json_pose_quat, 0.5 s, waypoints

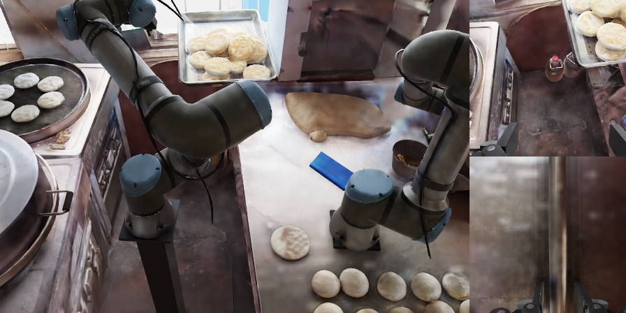R 340 -655 22, 0 -5 -100, 10 -99 5, 33. L 380 381 427, 49 1 -87, 1 -100 -1, 87. Camera -788 1 1102, 70 5 -71, 7 -100 0
{"right": {"position": [0.340, -0.655, 0.022], "rotation": [0.024, 0.998, 0.052, 0.000], "gripper": 0.033}, "left": {"position": [0.380, 0.381, 0.427], "rotation": [0.006, -0.967, -0.004, -0.255], "gripper": 0.087}}

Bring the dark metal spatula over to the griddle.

{"right": {"position": [0.340, -0.655, 0.012], "rotation": [0.025, 0.998, 0.051, 0.000]}}
